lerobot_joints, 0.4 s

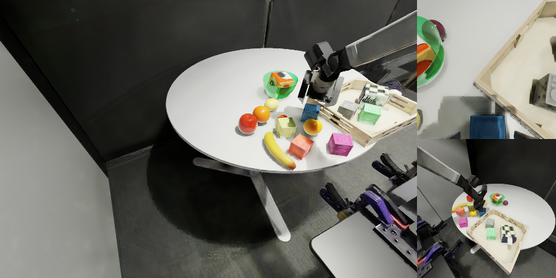R joints -2 123 79 -15 28 40, 472 -74 76, 44 -49 -76, -77 -64 -3, 74. Camera 37 514 559, 67 -23 -71, -40 -91 -8
{"j1.pos": -2.4, "j2.pos": 122.8, "j3.pos": 78.9, "j4.pos": -15.3, "j5.pos": 27.8, "j6.pos": 40.5, "grip.pos": 99}

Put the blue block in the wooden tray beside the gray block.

{"j1.pos": -2.5, "j2.pos": 122.9, "j3.pos": 79.4, "j4.pos": -15.7, "j5.pos": 27.7, "j6.pos": 40.5, "grip.pos": 99}
